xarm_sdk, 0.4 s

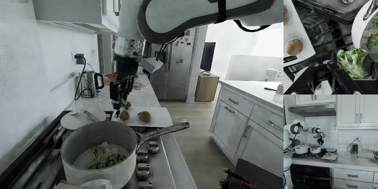R 566 297 203, 12 9 -99, -39 92 4, 46. Camera 225 584 408, 61 -71 -35, -75 -66 5
arm.set_servo_cartesian([566.3, 296.7, 203.1, 177.9, 8.3, -157.3])
arm.set_gripper_position(449)

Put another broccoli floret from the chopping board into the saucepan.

arm.set_servo_cartesian([535.9, 365.7, 200.4, 179.1, 13.3, -146.7])
arm.set_gripper_position(194)
